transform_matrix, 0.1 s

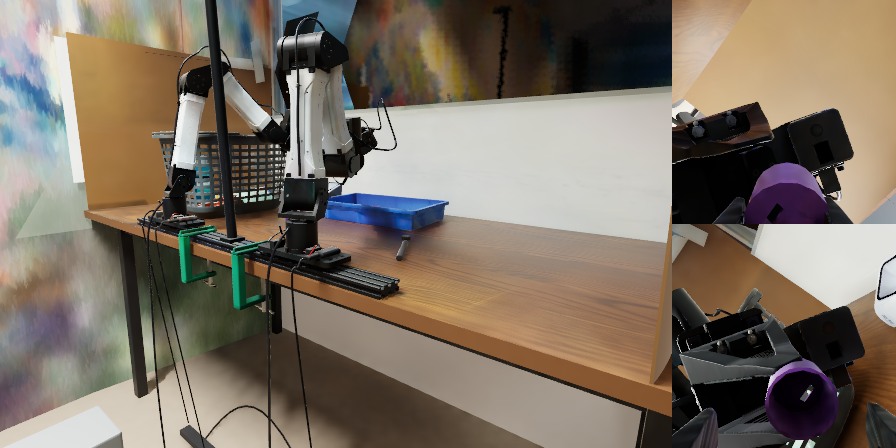R 336 -48 224, 61 79 10, 48 -26 -83, 54. L 353 -14 226, 5 -99 -13, 60 -8 79, 25. Camera -519 -792 242, 74 64 -20, 66 -75 0
right matrix: 0.632 0.484 0.605 0.336 -0.555 -0.262 0.789 -0.048 0.541 -0.835 0.104 0.224; gripper: 0.054
left matrix: 0.797 0.603 0.047 0.353 0.117 -0.078 -0.990 -0.014 -0.593 0.794 -0.132 0.226; gripper: 0.025

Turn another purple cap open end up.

right matrix: 0.616 0.497 0.611 0.346 -0.557 -0.274 0.784 -0.040 0.557 -0.824 0.108 0.225
left gripper: 0.020
